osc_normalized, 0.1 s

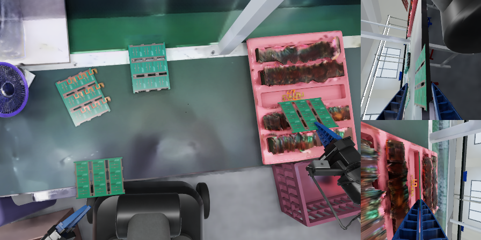R 310 -489 120, 79 29 -53, 54 7 84, 1. L 63 202 22, 69 -70 -18, -28 -3 -96, 39. Camera 293 6 862, 5 -11 -99, 0 -99 11

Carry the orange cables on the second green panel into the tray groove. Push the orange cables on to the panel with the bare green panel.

[0.000, 0.000, 0.000, 0.000, 0.000, 0.000, 1.00, -0.011, 0.007, 0.006, 0.000, 0.000, 0.000, 0.01]
